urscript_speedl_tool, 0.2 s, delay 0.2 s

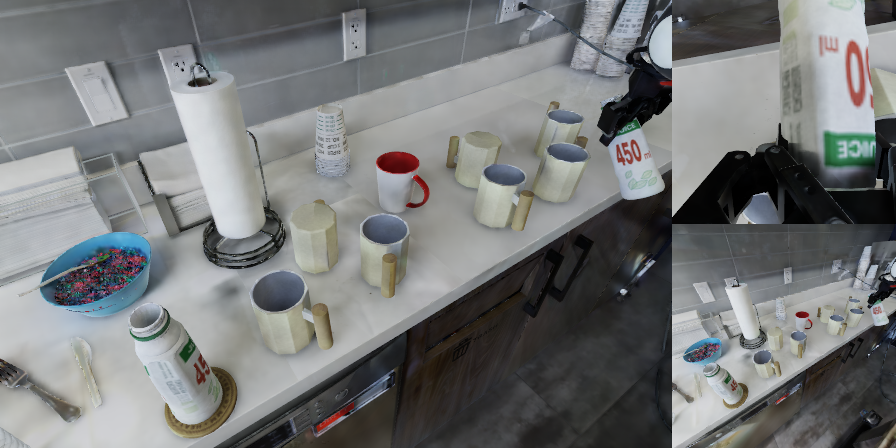R 532 370 669, 8 96 28, -93 17 -31, 55. Camera 521, -3 65 76, 100 5 0

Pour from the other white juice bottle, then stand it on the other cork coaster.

speedl(in_tool([-0.101, -0.089, 0.057, 0.17, -0.01, -0.02]), a=5)
rq_move(211)
